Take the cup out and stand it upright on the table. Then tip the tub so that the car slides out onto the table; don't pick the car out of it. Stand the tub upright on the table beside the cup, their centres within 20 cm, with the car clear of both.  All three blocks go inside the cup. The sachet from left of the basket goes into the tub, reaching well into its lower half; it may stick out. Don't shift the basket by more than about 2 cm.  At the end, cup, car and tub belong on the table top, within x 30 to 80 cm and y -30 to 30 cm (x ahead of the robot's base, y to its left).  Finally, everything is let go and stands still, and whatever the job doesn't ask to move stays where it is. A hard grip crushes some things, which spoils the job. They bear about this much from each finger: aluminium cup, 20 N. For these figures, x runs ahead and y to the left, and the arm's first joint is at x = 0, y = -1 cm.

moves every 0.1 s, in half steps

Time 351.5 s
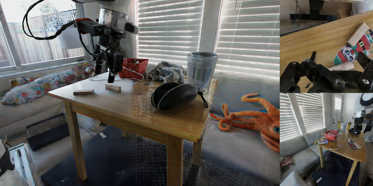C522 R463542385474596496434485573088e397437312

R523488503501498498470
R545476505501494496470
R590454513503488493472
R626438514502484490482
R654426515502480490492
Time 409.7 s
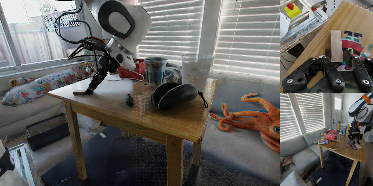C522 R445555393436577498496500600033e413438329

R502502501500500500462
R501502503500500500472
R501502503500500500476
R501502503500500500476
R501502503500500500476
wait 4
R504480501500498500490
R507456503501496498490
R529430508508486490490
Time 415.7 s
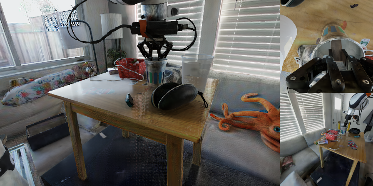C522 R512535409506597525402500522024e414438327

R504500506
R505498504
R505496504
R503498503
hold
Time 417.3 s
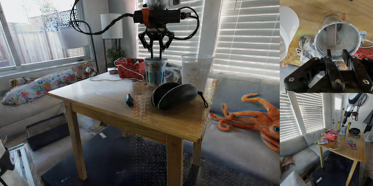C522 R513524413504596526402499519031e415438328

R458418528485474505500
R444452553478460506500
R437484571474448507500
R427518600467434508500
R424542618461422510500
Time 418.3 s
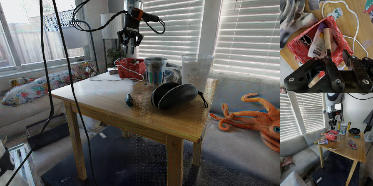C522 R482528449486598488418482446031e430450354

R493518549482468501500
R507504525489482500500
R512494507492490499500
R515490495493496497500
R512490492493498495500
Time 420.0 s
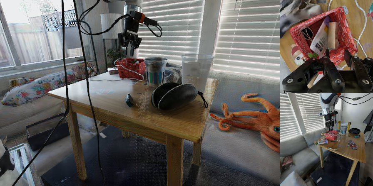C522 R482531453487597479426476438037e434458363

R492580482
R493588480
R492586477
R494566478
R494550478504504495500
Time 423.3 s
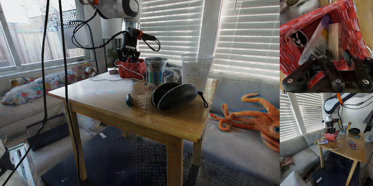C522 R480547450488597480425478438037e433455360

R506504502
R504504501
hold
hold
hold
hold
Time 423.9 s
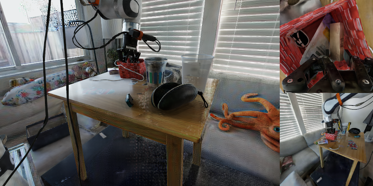C522 R480548450488597480425478438037e433456361

R503500499499500502463
R503500499499500502463
R501500498500500500466
R501500498500500500473
R501498498500500500473
R501498498500500500473
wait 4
R504478506
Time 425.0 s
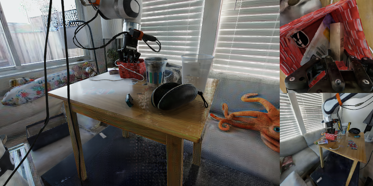C522 R480548450487597480425477438028e433456361

R507458514
R510438523
R511428530
R515424528504502500490
R518426525508506501490
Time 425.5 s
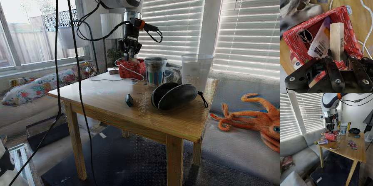C522 R483535452488597481424478439028e434456361

R522438505514514502490
R524446488522520505490
R531448461530528506490
R537442441540534503490
R539436421547540502490
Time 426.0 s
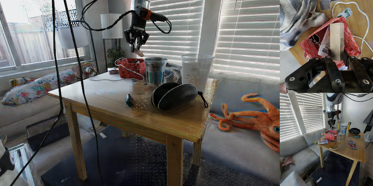C522 R491524450484599497416485448028e433452354

R534430406551544501490
R533430391558548502490
R536430383560552501490
R541442372565556500490
R546452365569560500490
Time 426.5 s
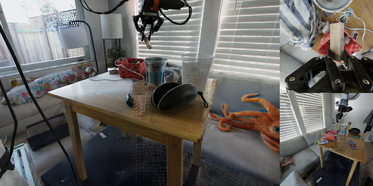C522 R504509433487592538403496475028e420440334

R544478369568560497490
R542498375562558497490
R525518400549546496490
R514526424536536497490
R501522455521522496490
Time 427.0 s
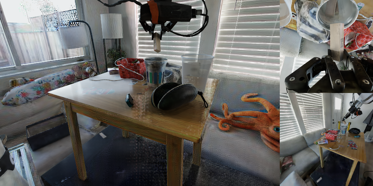C522 R514508415501573568400497505028e407437320

R495512476510512496490
R492504488505508493490
R495500491505506493490
R494500493505504493490
R494500493502504494490
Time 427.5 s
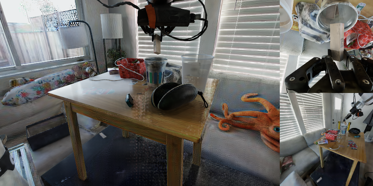C522 R514509413504571570400498508028e406437319

R491502494
R493500497
R496500500
hold
hold
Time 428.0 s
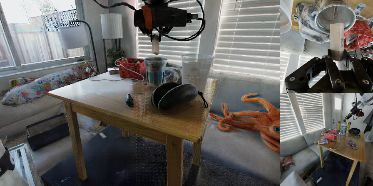C522 R512509412506571570400500509028e403437318

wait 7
R503520499
R503540499
R503564499
R503580499
R500576500
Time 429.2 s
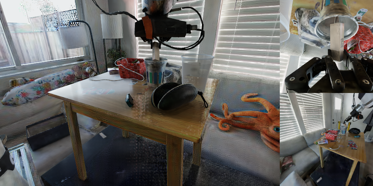C522 R513517412506571570400500509027e405437319

R500564500
R499548502
R500536500
R500522500
R500512500
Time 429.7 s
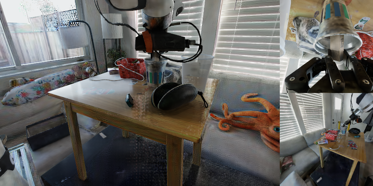C522 R513526412506571570400499509027e408437321

R500506500
hold
hold
hold
hold
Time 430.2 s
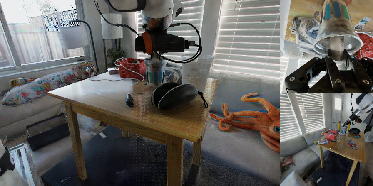C522 R513526412506571570400500509027e409437321

hold
hold
hold
R499498502500500500514
R499496502500500500507
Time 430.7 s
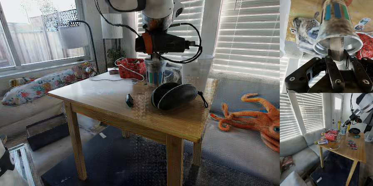C522 R513526412506571570400500509031e409437321

R499476502500498500507
R499456504
R492450510492496499500
R482450517485492500500
R464462535478490502500
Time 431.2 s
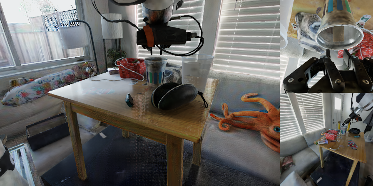C522 R513521414507573568400503507034e408437321

R451474551473488502500
R428486581467486502500
R415492604461484501500
R406494621456482502500
R406498632452482500500
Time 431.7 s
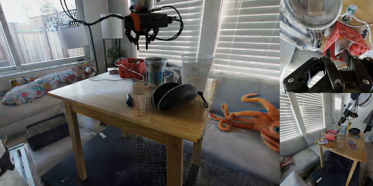C522 R499519429502584554400505496034e406437323

R411502635452484500500
R417506637452486500500
R423514637455486499500
R429520638457488500500
R431530638460490499500
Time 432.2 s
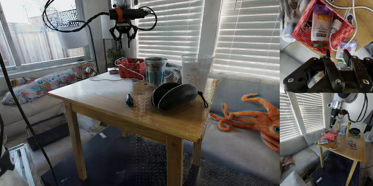C522 R476520457499596527402505479034e415440339

R436536638461492499500
R439544635466496499500
R444550633470498499500
R449556626475500498500
R453560621477500499500
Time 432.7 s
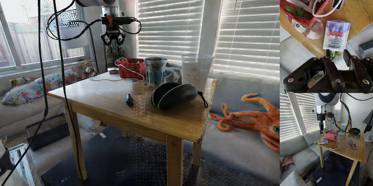C522 R458530481499600509404502470034e424452361

R460558609479502498500
R469554598484504498500
R485540574488506497500
R500528554490508498500
R515510528493510497500
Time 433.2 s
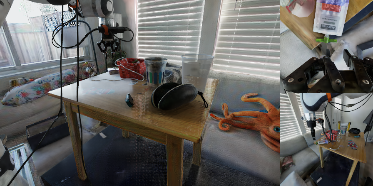C522 R448541497498600502406499467034e426467378

R524498510493510497500
R529492499495510496500
R526490493495510496500
R525490491495510496500
R524494488493510495500
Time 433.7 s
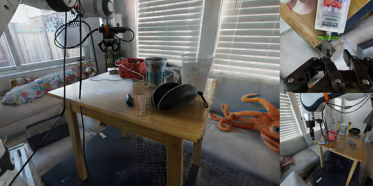C522 R449540499499600501405499469034e426470380

R521496491495508496500
R513500494
R507502499
hold
hold
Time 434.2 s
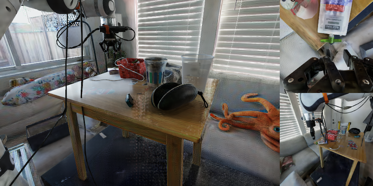C522 R451540498500600500404500472034e426471381

hold
hold
hold
R499500497500498500540
R499502497500498500540
R505518493500500500540
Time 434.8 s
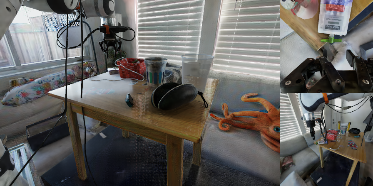C522 R451540498500600500404500472051e427472381

R508536490500502500532
R512560487500502500522
R515580491502502501513
R510584496
R505582498
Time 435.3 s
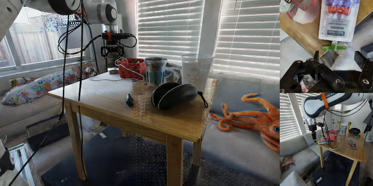C522 R454551496499600498404498473078e428472381

R500566500
R499550502
R499528502
R502514501
R502506501
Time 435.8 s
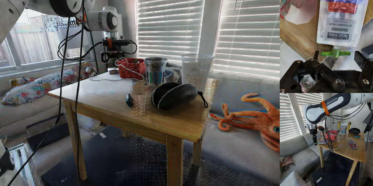C522 R453558496498600498404498473078e429474382

R504504501
R504504501
R504504501
hold
R500500496
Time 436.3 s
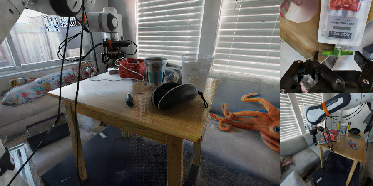C522 R454559497499600499404499473078e429474382

R499496493
R499492493
R500492494
R500494496
hold
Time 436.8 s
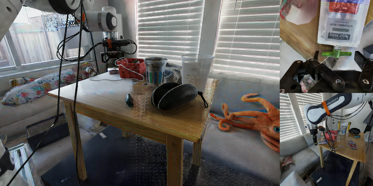C522 R454558496500600500404500473078e429472381

hold
hold
R501502503
R500502504
R500502504
R500502504500500500460
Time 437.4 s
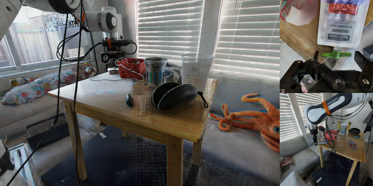C522 R454558496500600500404500473077e429472380

R499502504500500500460
R499502504500500500460
R499502504500500500460
R499502504500500500460
R499502504500500500460
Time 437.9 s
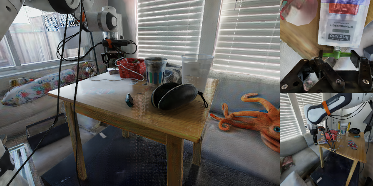C522 R454558496500600500404500473062e429472380

R499502504500500500460
R500502504
R500502504
R499502504
R500502504
R500478504
R500454504
R499416502
R500388496
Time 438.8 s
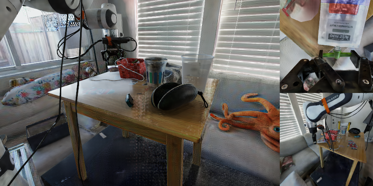C522 R454553498501600501404501473062e428471380

R498372488
R498364484497502501490
R511374468497512497490
R522386455499522491490
R546404430501540481490
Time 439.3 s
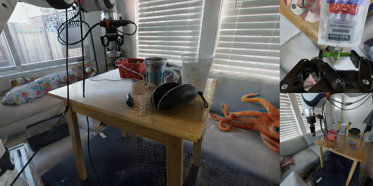C522 R457531497504600503402505481062e426468378

R563416407500554472490
R578424381500568463490
R586426368504576458490
R588428363505580455490
R587430358507580455490
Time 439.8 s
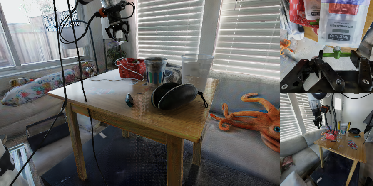C522 R474516482529596498408528526062e422456368

R585430360507580455490
R584432361507580455490
R584434361507582455490
R582434361506582457490
R581434363506582457490
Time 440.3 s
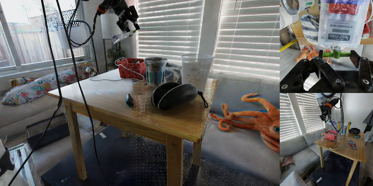C522 R493502461551584483446547570062e419450360

R581432364506582457490
R582430367506582457490
R582428371506582457490
R583430376505582455490
R587436380505582455490
